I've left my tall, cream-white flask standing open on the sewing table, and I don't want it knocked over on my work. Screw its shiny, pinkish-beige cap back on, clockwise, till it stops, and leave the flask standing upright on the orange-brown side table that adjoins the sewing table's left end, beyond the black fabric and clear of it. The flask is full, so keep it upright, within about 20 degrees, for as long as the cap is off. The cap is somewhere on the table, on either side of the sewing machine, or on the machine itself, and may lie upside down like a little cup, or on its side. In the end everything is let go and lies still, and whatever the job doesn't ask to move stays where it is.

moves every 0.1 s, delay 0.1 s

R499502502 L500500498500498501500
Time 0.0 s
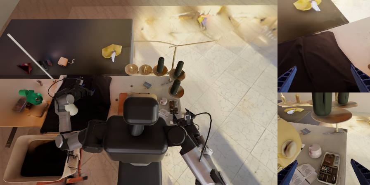C563 R574772351475528593597499526104e588709233 L392773405532557576593498463103e385743290

R498505504 L499500496501495502500
R496508506499499500494 L499501493502493503500
R495510508499498499494 L499501492502491503500
R495510508 L500500492501491503500
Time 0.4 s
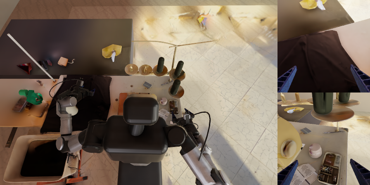C563 R573774353475529592596499527100e589711234 L391773403523557579596501471103e386744286

R495510508499498500500 L501499491502491504500
R495511508 L501499491502490504500
R495511509499498500500 L502500490502490504500
R496508507 L503500493501493503500
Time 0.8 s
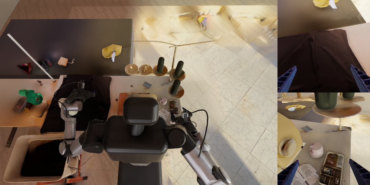C563 R571779357473530591596499529098e592715238 L390773399507556582599507486103e391748280

R496508507499498499495 L502502492501493502500
R495510507498498499495 L500501490502492503500
R494511508 L501502488501491503500
R495508507 L501501492501493502500
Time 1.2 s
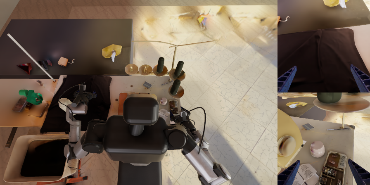C563 R569782359471532590595499531094e595718241 L389774396494555584599512499103e397753276

R497507506499499500500 L501501491502496501500
R497507506 L499502487502497501500
R497507506 L497502485502497501500
R497507505500499500500 L496500486502496501500
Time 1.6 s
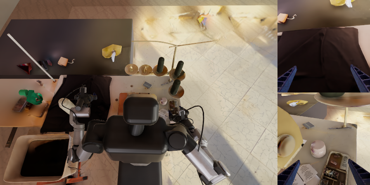C563 R568785362470533589595499532094e596721244 L389774391488552584599514506103e403755271

R497507505499498500500 L495500486502496501500
R497505504 L497500490502497500500
R498504504500499500494 L496501489
R498505504500500500494 L496500488502499500500
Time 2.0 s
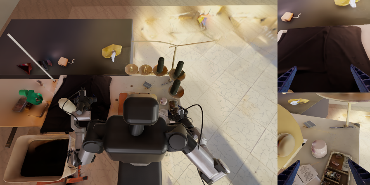C563 R567788364468534589594499534093e598723247 L388774386483550585598515511103e407756265

R498505504 L495501486
R497505504499499499500 L495502485502499500500
R498505504 L495501485503499500500
R498505504 L495501485
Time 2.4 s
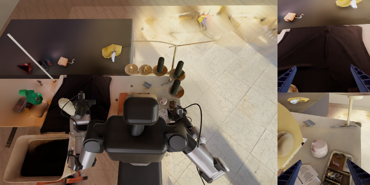C563 R566790365468535588594499535089e598725248 L387775381483547586598515512103e410754258

R498506504 L494501486502499500500
R498505504 L495500488
R498504504500499500500 L495502486501498499500
R498504504 L495501486502499499500
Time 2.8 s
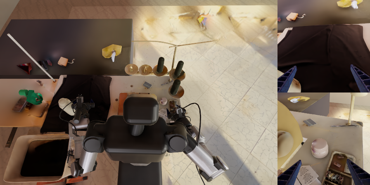C563 R565792367467535588594499535089e599727250 L385775375482545587598514513103e413750251

R497505504499499500500 L495501485502499500500e500484481
R497505504 L494502485502499500500e499483482
R498505504 L497503486
R498505503499499500500 L496504485501499500500
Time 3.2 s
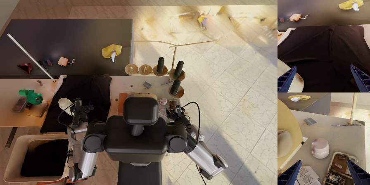C563 R564793368467536587593499536089e600728252 L383775371481542589598513515103e414745245

R498505504 L495502485502499500500
R498505504 L496503485
R498505504500499500494 L494503486501499499500
R498505504499499500494 L494503487502499499500
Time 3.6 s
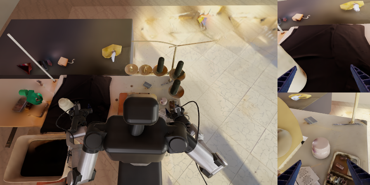C563 R563795370466537586593500537088e601729255 L381775364481540590598512516103e415739239

R497505504 L493504486502499500500
R497505504 L493503486501499499500
R498506504500499500500 L493503486501499499500
R498505505 L493503486502499500500
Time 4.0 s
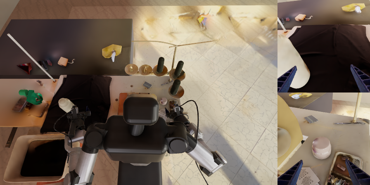C563 R562797371465537586592500538084e601731257 L378776359480537591598510518103e414732235

R497505505499499499500 L494504486502499499500
R498503503 L496503490
R498503503 L493503493500499500500
R498505504 L489502494502499499500
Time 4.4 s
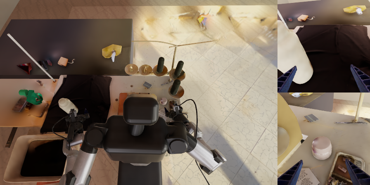C563 R561799373464538585592499539084e602732259 L376776355479534592598509519103e412725233

R498506505500499500500 L487502493502498499500
R497506504 L486503492501498499500
R497505504499499500500 L487502493502498498500
R497505505 L487503492502499499500
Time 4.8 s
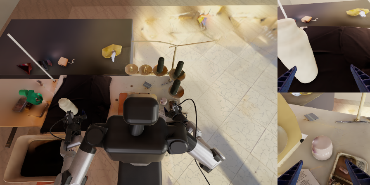C563 R560801374463538585592499540084e602734261 L372776353477532592597508521103e409721233

R498505505 L487503492502499499500
R498505504500499500500 L487503494
R498505503 L488502496501498499500
R498504503 L489501498e496499503
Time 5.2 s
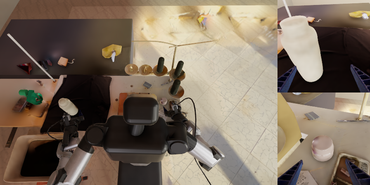C563 R559803376463539584591500541084e602735264 L366776350476529593597505523103e403716234

R498503503499499500500 L490501498501499499500
R498502503 L491500499502499499500
R499503503 L492501498
R499503502 L493501499
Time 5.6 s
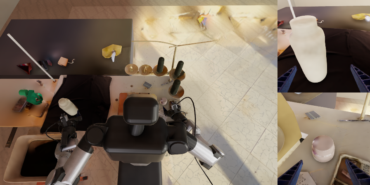C563 R558805377462540583591500542084e603736266 L362776349475527593597503525103e401715235

R499502502 L493501499501499499500
R499502502 L493501498
R499503502 L495501499
R499502501 L495500500
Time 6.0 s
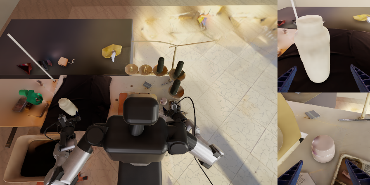C563 R558805378462540583591500542084e603736267 L359777349474527593596502526103e399714236

R499502501 L495501499501499500500
R499501501 L496501499
R499501502500499500500 L497501499
R499501502 L496500499501500499500
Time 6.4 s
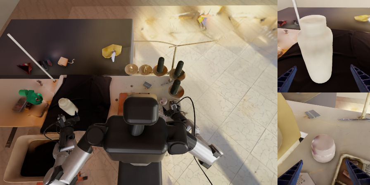C563 R558806378462540583591500542084e602737267 L357777348473526593596502527103e398714237

R499501502 L496500499
R499502501 L496501499
R499502501 L496501499500499500500
R498501501 L495501499
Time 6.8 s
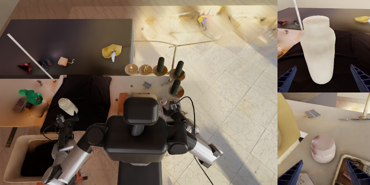C563 R558807378461540583590500543084e602737268 L356776348473525593596501527103e397713238

R498501502 L495501499501499499500
R499501502499499500500 L496500500
hold
hold
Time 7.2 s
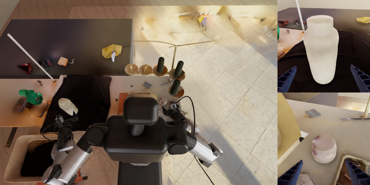C563 R557807379460541582590500543084e603738269 L354777348473525593596500528103e396713238

hold
hold
R499501502500500500495 L498501504
R498502505500500500495 L496502509501500500500
R497503506 L495503512502500501500
